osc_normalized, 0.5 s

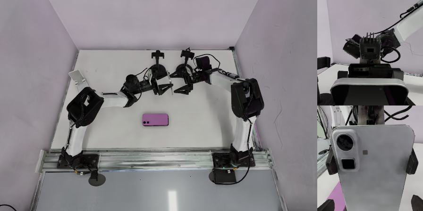R 366 -100 175, -21 96 -15, 98 21 -3, 95. L 362 -71 222, 21 -97 14, -98 -21 2, 71. Camera -150 -24 948, 45 1 -89, -1 -100 -1

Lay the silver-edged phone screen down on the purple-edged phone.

[-0.020, 0.078, -0.011, 0.000, 0.000, 0.000, -1.00, -0.001, -0.003, 0.000, 0.000, 0.000, 0.000, 0.37]
